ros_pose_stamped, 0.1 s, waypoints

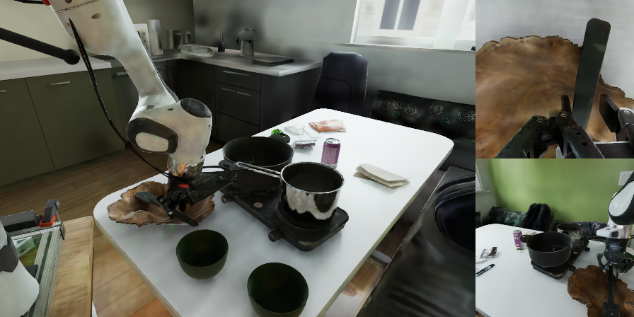R 377 158 62, -16 27 -95, -88 -48 1, 37. Camera 296 -521 567, 33 83 -45, 93 -37 0
pose: {position: {x: 0.3766, y: 0.1585, z: 0.0620}, orientation: {x: -0.849, y: 0.505, z: 0.138, w: 0.075}}
gripper: {position: 0.0372}

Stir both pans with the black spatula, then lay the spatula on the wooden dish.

pose: {position: {x: 0.3867, y: 0.1602, z: 0.0572}, orientation: {x: -0.850, y: 0.503, z: 0.135, w: 0.078}}
gripper: {position: 0.0456}
